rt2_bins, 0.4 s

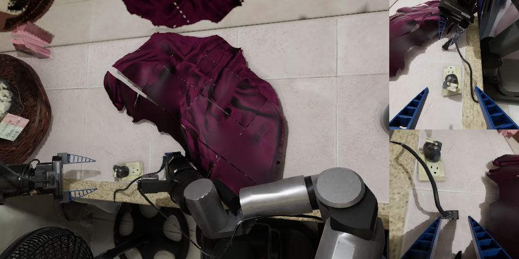R 280 172 36, 31 68 -66, 93 -8 36, 45. L 236 377 112, 9 -78 -61, -99 -12 0, 76. Camera 308 -209 866, 8 34 -94, 3 -94 -34

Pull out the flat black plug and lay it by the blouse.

0 125 114 175 128 128 128 140 128 128 128 128 128 128 62
